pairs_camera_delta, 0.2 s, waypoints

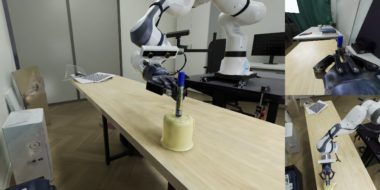R 102 2 460, 36 47 -80, -93 9 -36, 17. Camera 266, 0 -97 -26

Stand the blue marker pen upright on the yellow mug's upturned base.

position x=+0 y=+0 z=+0 rotation rx=+0.1 ry=+0.0 rz=+0.0 grip=+39
